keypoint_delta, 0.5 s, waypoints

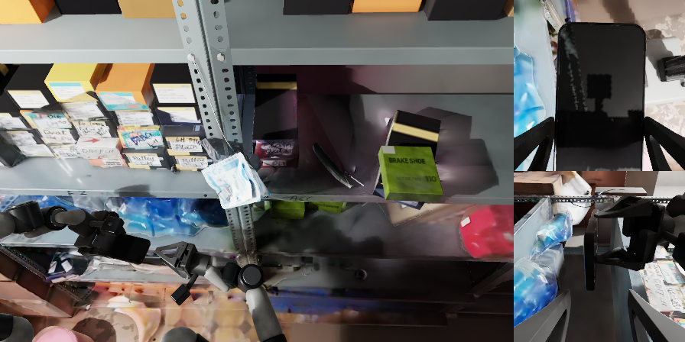R -287 910 377, -96 1 26, -1 -100 0, 47. L -419 907 409, 44 89 -11, -22 -1 -98, 72. Base. Camera 816, -3 82 58, 100 4 0

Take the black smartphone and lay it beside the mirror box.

R496501500500504500501495500 L503495500508501542490499461 B500500500
